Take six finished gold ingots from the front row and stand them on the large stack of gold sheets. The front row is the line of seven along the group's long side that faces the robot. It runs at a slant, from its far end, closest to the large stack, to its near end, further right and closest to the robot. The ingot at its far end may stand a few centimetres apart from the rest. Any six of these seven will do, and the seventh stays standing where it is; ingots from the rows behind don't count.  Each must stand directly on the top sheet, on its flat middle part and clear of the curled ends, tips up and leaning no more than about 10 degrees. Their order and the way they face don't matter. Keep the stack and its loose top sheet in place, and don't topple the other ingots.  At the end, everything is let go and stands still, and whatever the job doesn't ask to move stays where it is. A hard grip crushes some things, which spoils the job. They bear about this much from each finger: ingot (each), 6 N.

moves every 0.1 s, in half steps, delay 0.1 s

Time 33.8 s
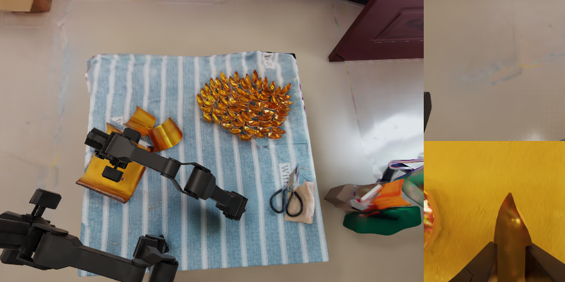C574 R418744305472596510538501593013 L369694252428565527536500593086

hold
hold
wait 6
R495510494
R491518491
R489522487
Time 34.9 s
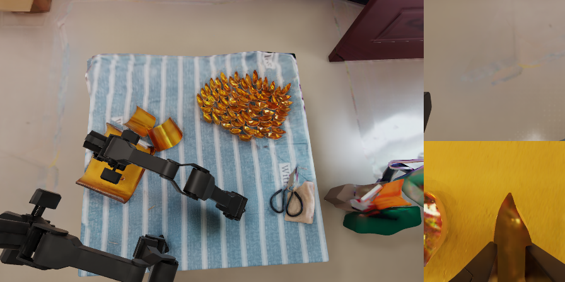C574 R417745304472596510538501593013 L369694252428564527536500593086

R488522485
R489524487
R489524487
R491526489
R491526491
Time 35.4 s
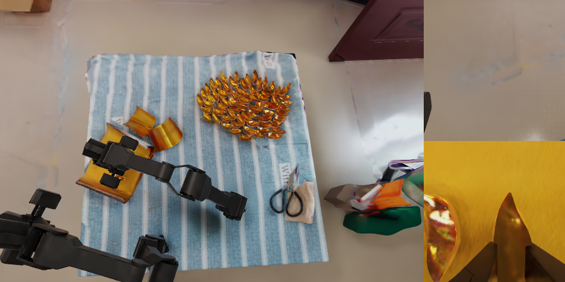C574 R414751300472596510538501593013 L369694252428564527536500593086

R493528495
R493528493
R498530496
R500530498
R500526498
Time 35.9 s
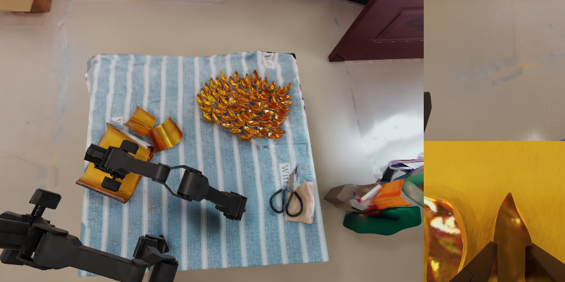C574 R413758299472596510538501593013 L369694252428564527536500593086

R500520500
R500510500500500500515
R500502500500500500515
R500502500500500500506
hold
